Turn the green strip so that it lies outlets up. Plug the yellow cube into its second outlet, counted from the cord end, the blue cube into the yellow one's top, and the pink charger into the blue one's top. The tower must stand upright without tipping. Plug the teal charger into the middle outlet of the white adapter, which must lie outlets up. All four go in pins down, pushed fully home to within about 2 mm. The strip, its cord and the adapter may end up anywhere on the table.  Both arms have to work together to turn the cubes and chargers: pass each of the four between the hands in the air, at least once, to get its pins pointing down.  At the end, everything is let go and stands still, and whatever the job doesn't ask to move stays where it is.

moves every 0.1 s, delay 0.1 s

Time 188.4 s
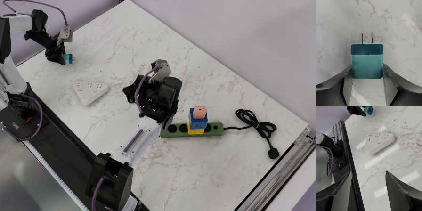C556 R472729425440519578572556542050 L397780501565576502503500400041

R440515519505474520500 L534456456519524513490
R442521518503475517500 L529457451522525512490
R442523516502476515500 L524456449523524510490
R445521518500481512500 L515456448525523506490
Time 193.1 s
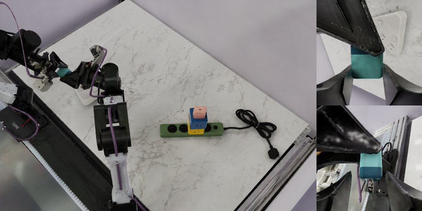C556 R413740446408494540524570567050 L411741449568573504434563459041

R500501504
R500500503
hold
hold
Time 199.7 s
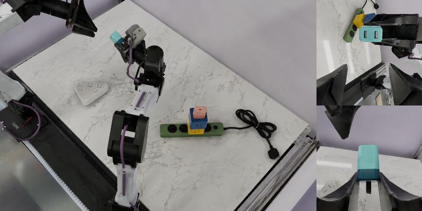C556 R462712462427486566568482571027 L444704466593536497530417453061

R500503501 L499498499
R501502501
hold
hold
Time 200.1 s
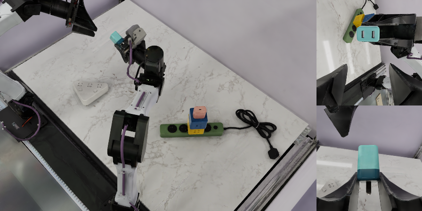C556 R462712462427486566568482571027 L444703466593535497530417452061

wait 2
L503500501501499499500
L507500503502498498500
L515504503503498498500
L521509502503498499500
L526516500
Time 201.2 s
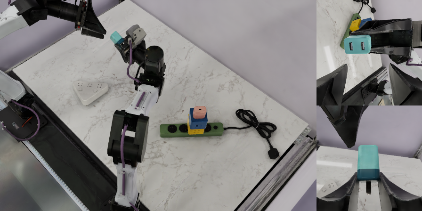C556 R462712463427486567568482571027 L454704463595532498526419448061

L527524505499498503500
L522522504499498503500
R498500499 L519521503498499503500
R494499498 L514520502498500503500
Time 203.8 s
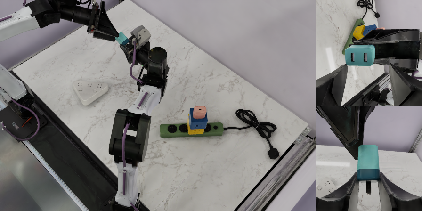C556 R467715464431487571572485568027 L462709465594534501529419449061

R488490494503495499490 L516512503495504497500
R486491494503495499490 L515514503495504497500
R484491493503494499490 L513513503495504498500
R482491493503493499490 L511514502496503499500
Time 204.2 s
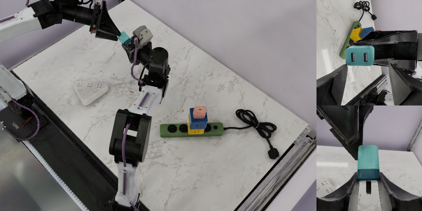C556 R467715464431486571572485567027 L465710466595531499527417451061

R492493495502497499490 L506511501497503500500
R515493501501504500490 L499497498
R516493502501505500490 L498499498
R516494504501506501490 L497500499
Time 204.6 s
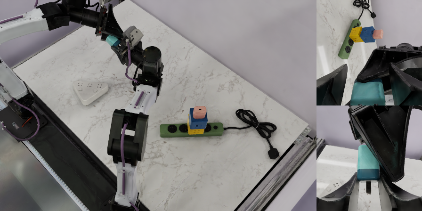C556 R459714462423486563564483575027 L468713467595531497526415454061

R514495504501506501490 L497500499
R513496504500505501490 L497501500
R511497505500505501490 L497502499
R506498504500504501490 L497501500
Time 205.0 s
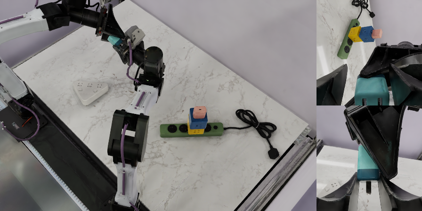C556 R461713462425486564566482573027 L468713467595531495525415454061

R501500503 L497499501
R498501501 L497499502
R499502500 L498499501
R499502499 L498499500
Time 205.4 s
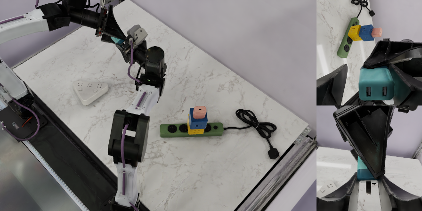C556 R463712463427485567569482570027 L468714466595531495525415454061

R499502499 L498499501
R499502499 L498499501
R499502499 L498499500
R499502499
R499502499
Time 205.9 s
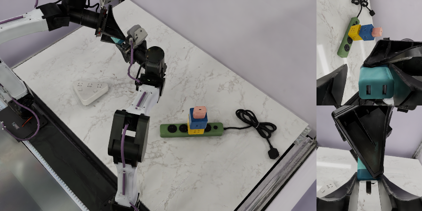C556 R463712463427485567569482570027 L467713466595531494525415453061

R499503500
R499503500
R499503500
R499503500
R499503500 L499500500
R499503500 L497499499
R499503500 L495497497501500501500
R499503500 L494495496
R499503500 L494493494502500500500
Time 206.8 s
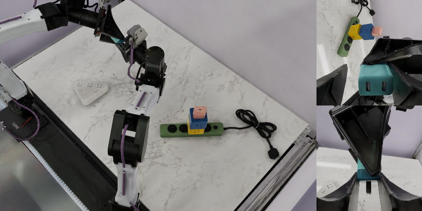C556 R463712463427485567569482570027 L466713466595531494525415453061

R499503500 L495492495
R499503500 L497491496503500498500
R499503500 L499493498503500498500
R499502500 L500495499
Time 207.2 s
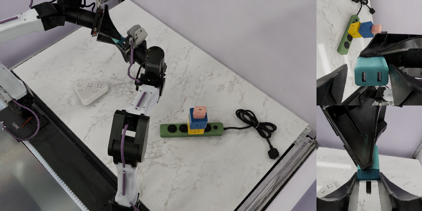C556 R463712463427485567569482570027 L464712464595531494525416452061

R499502500 L501497499
L502497499
L502497499
L501497499
L501497500
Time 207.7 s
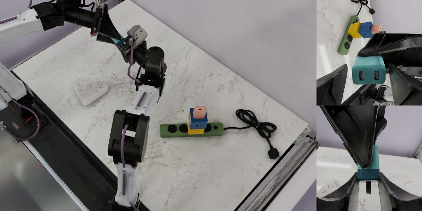C556 R463712463427485567569483571027 L464711464595531495525416452061

L501497500
L501497499
L501497499
L501497499
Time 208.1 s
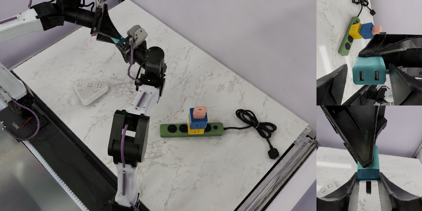C556 R463712463427485567569483571027 L464711465595531496525416451061

L501497499
L501497499
L501497499
L501497499
L501497500
L501497500
L501497500
L501498500
hold
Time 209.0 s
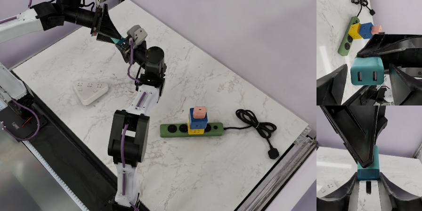C556 R463712463427485567569483571027 L464711464595531496525416451061

hold
hold
L500500501500500500460
L500500501500500500460
L500500501500500500460
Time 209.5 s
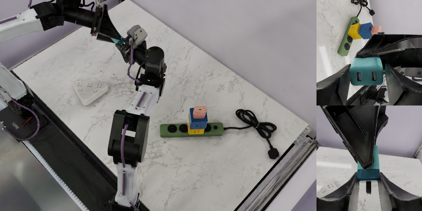C556 R463712463427485567569483571027 L464711464595531496525417451045

L500500500499500500460
L500500500499500500460
L500500500499500500460
hold
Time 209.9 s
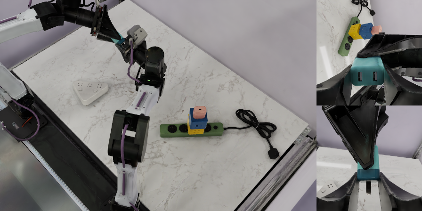C556 R463712463427485567569483571027 L464711464595531496525417451042

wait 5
R500501500500500500522
R500501500500499500522
R501500497500499499520
R503499494501498499500
R510500487
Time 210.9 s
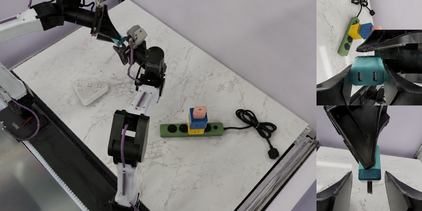C556 R463712462426485566568482571048 L464711464595531496525416451042

R517499480502498499500
R527497474503501500500
R537490471505503500500 L500502501500499501490
R532492476504508504500 L495511503499496506490
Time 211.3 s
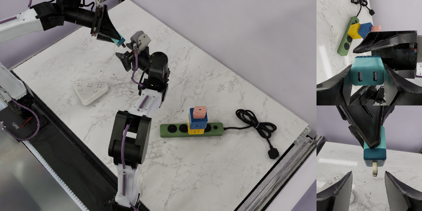C556 R466717458425487565567486573048 L464711464595531495525416451042

R523497483502512508500 L490519505497493510490
R501515490496516515500 L481532509496488517490
R485527496491520520500 L472542510494483523490
R470539500486526523500 L460554512494478530490
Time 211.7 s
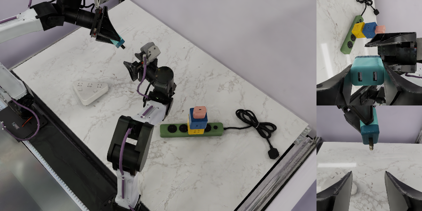C556 R471724452433486573574497567048 L463714465593537499532417454042

R463544503484530524500 L451564513494475536490
R466545504483535521539 L445574516495473541490
R472546506482539518539 L441581517496472545490
R478544508484542513527 L438585517499473548490
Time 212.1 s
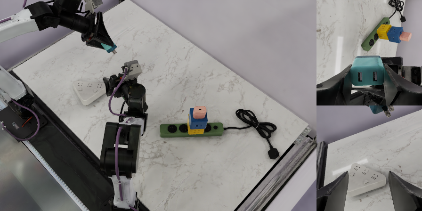C556 R452745448450495587583528549072 L453726469579559515560427467042

R481544508484543509500 L436584515501474550490
R483550507484543505500 L437584515504477550490
R486561505483543501500 L436583516506478551490
R490557505486538498500 L441576513507482546490
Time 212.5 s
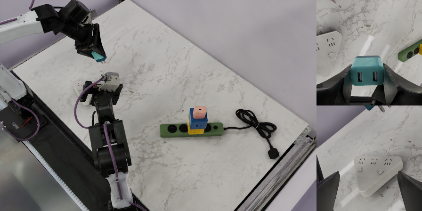C556 R436760447477511597590540517086 L440745474547583529588456483042

R492541507491533496500 L447567511507486540490
R499516511498524498500 L457556506505491531490
R502502511502517499500 L465547503504494524490
R507495510503511501500 L471536500503497518490
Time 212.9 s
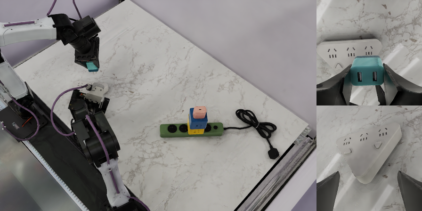C556 R428776446500525597593536491086 L431763477516592536599485493042

R507494509503508501500 L476529499502498514490
R505493508503506501500 L479521499502499512490
R504493508503505501500 L480517499502499511490
R503493508503504501500 L481514499502499511490
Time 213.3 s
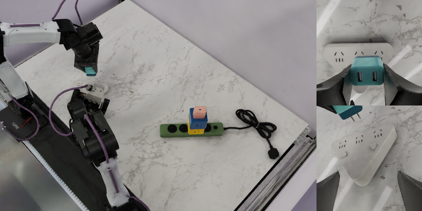C556 R430776447505524597592535486086 L429768477511593536599491494042

R502493508503504501500 L480513498501499511490
R502494507502503501500 L481512498501499510490
R502496505 L480512498501499510490
R501498502 L480512498501499510490
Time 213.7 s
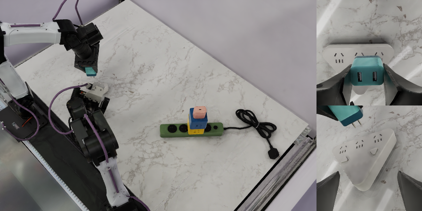C556 R430775448508523597592536484086 L428769477510592537599491494042

L482511498501499510490
L486507498501500508490
L491504498500500505490
L494501498
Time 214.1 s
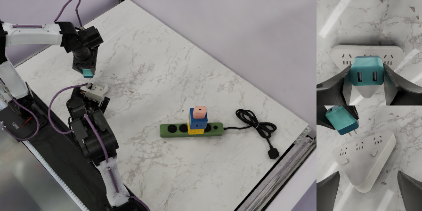C556 R430774449508522597592537484086 L425772477503592538600499495042

L497500499
hold
hold
hold
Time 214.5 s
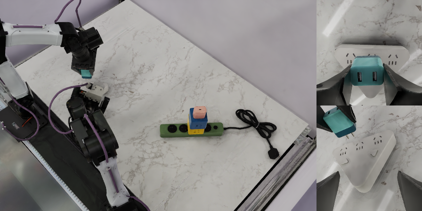C556 R430774449508522597592537484086 L424772476501593538600501495042

hold
L502500499
L504500497501501498490
L505502494501503498490
L506503491501504498490
L507502493502503497490
L508500495502503496490
L508500496502502495490
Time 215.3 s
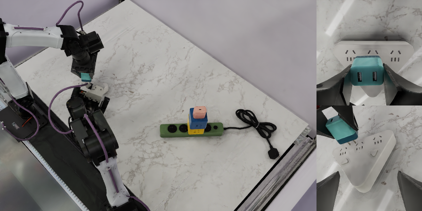C556 R430774449508522597592537484086 L424774473501593537600503491042

L508500496502502495490
L507499497502502496490
L506498498502501496490
L506497500502500496490
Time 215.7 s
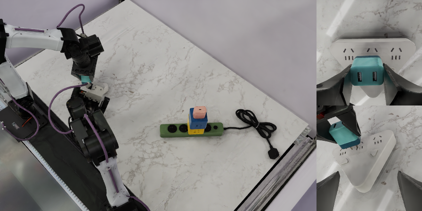C556 R430774449508522597592537484086 L424776471502593537599503489042

L506496501502500496490
L506495501502500496490
L506495502502500496490
L506495502502500496490
L505495502502500496490
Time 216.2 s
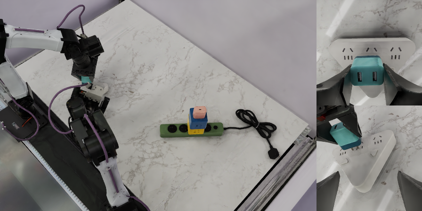C556 R430774449508522597592537484086 L424776471502593537599502489042

L504497501
L502499500
hold
hold
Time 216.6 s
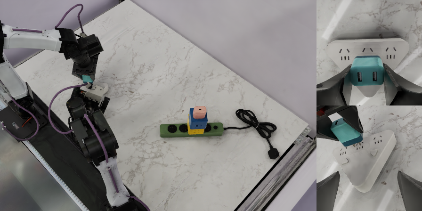C556 R430774449508522597592537484086 L425775471505592539599499489042

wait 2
L500501500
L500501501
L500502501
L500503501
L500504500
L500505500
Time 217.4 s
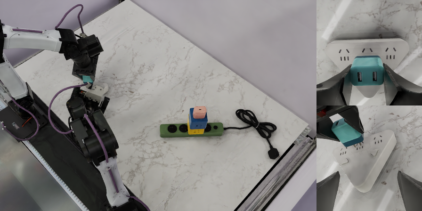C556 R430774449508522597592537484086 L425775471506592539599499489042

L500506500
L500506500
L500506499
L501506499
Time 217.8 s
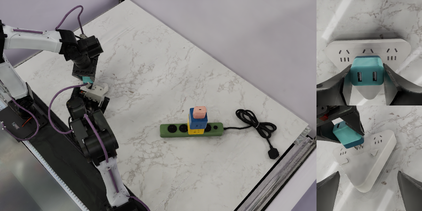C556 R430774449508522597592537484086 L425776471505592539599499489042

L501505499
L500504500
L500503500
L500503500
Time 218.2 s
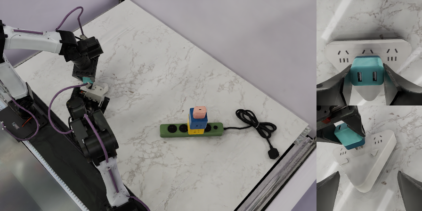C556 R430774449508522597592537484086 L425777471506592539599498489042

L500502500
L500502500
L500502500
L500502500
L500502500
L500502500
hold
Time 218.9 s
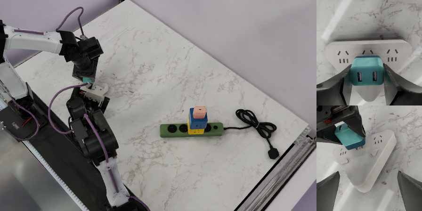C556 R430774449508522597592537484086 L425778471506592539599499489042

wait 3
L500501499
L501503499
L498506496499500501490
L496510494498501502490
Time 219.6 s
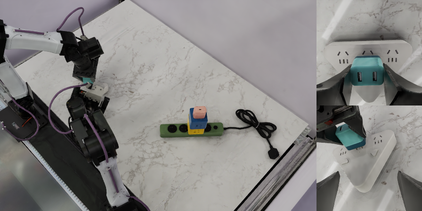C556 R430774449508522597592537484086 L425778471505592539599499489042

L494510492497501503490
L493510492496501504490
L491510491496501505490
L491511491495501505490
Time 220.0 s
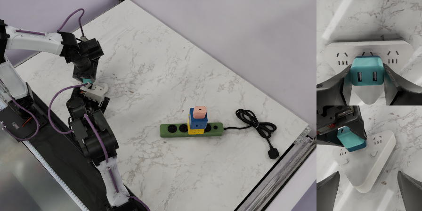C556 R430774449508522597592537484086 L425779471505592539599499489042

L490511490495501506490
L489512489495501506490
L488512488494501506490
L487513488494501507490
L487514487493501507490
L486515486493501507490
L485515486493501507490
L485515486493501508490
L485515486493501508490
L485515486493501508490
L489513490495501506490
L493511493497501504490
L497507497499500501490
L502503500501500499490
L502502500
L502502500
L502502500
L502502500
L502502500
L502502500
L502502500
L501502500
L501502500
L501502500
L501502500
L501502500
L501502500
L501502500
L501502500
L499504497498500500490
L496505495497500501490
L493507492496500503490
L490509490495500504490
L489511489494500505490
L487512488493500506490
L487512487493500506490
